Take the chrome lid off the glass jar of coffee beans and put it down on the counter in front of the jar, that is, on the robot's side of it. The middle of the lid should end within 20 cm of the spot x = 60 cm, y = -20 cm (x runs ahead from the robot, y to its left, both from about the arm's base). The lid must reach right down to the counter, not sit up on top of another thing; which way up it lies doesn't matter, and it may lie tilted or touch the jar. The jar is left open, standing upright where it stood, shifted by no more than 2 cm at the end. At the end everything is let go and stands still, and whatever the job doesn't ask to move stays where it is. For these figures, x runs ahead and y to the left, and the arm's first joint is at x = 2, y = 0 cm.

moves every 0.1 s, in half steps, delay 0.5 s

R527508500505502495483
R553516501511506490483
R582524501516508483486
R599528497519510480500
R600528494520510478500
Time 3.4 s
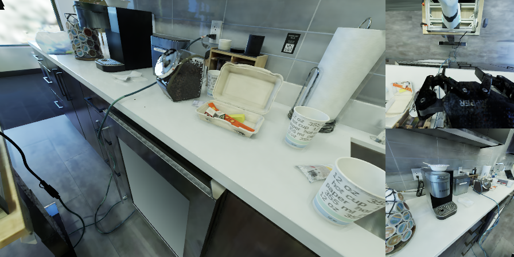C534 R387489405494598479423509563089e331425317

R598526493522510479500
R597526491522508477500
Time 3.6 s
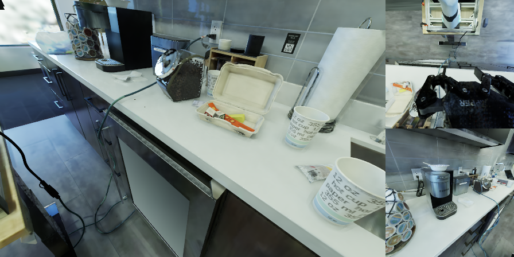C534 R387489405495598480423509563080e331425317

R593524490520508476500
R593526490520506476500
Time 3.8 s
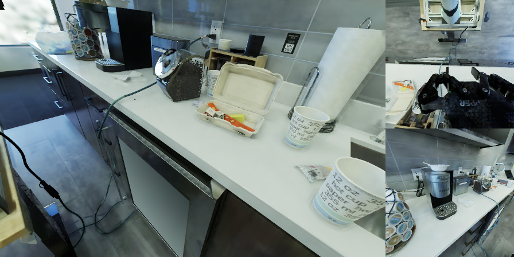C534 R393491406497599484425509566071e331425317

R595526490520506476500
R593526492520506478500
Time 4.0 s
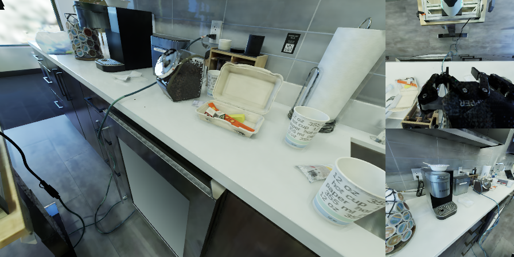C534 R401493407501599488428509569071e332425317

R593528492520508478500
R595528492520508478500
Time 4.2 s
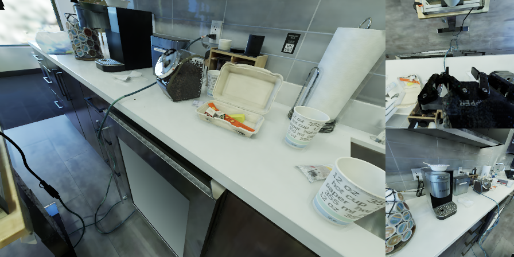C534 R408496407505600494431508571071e332425316

R592530494518508478500
R596534497518508478500
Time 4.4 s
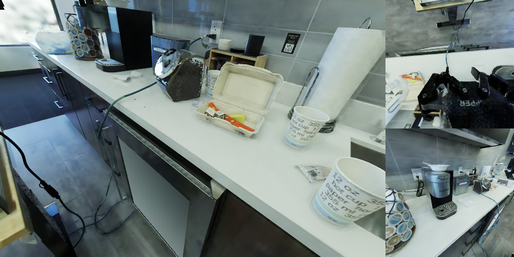C534 R415498407510599499433508574071e331425316

R597536501518508478500
R594536502518508478500
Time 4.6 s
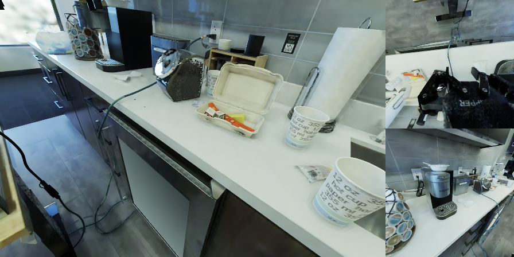C534 R421500407515599504435507576071e332425316

R594540502518510478500
R592542504518510478500
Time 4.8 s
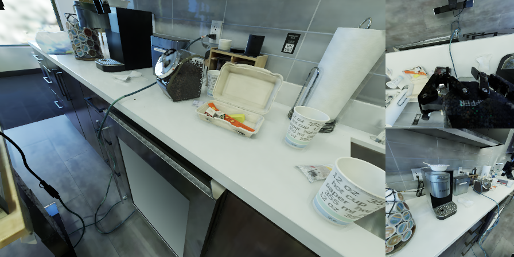C534 R430502407521597509438506578071e332425316

R585540504517510480500
R563532503514508485500
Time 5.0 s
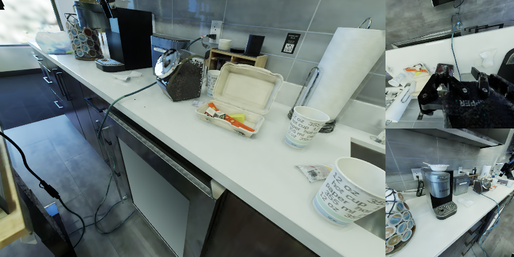C534 R434504407525596513439505579071e333425316

R553528503512508486500
R544524505509508488500
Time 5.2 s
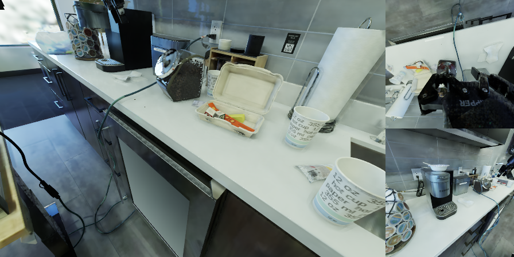C534 R441507408530594517441504581071e335425318

R540520504509508488500
R536520503509506490500
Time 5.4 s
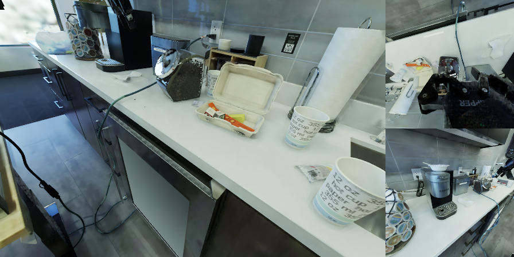C534 R449511409536591522444503582071e338425320

R533516502506506491500
R525512498506504493500
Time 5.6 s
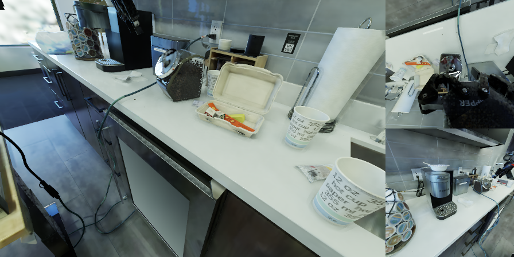C534 R452513409538590523444502583071e339425321

R521510499503504495500
R519510498503504495500
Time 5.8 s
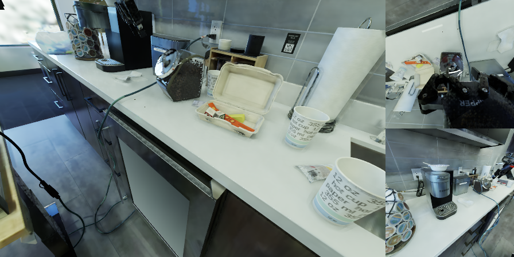C534 R455515409540588525446501584071e341425323

R518512500503504495500
R520514501501504494500
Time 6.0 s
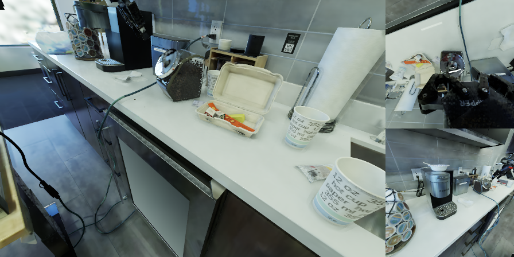C534 R457517410542587526447500585071e343425324

R518512500
R515506499
